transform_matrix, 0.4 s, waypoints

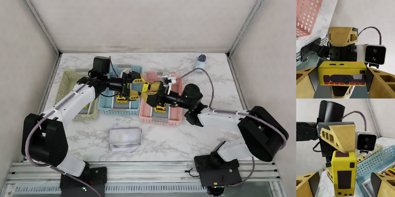R 280 -2 247, 39 92 7, 84 -32 -44, 72. L 290 12 251, -11 -97 -23, 39 -26 89, 60. Camera -118 41 856, 50 -7 -86, -11 -99 1
right matrix: 0.385 0.836 0.392 0.280 -0.228 -0.325 0.918 -0.002 0.894 -0.442 0.066 0.247; gripper: 0.072
left matrix: 0.916 0.385 -0.115 0.290 -0.014 -0.255 -0.967 0.012 -0.402 0.887 -0.228 0.251; gripper: 0.060

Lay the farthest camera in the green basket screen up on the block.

right matrix: 0.382 0.836 0.394 0.279 -0.233 -0.325 0.917 -0.003 0.894 -0.442 0.070 0.247; gripper: 0.032
left matrix: 0.912 0.392 -0.120 0.290 -0.016 -0.257 -0.966 0.012 -0.409 0.883 -0.228 0.251; gripper: 0.049
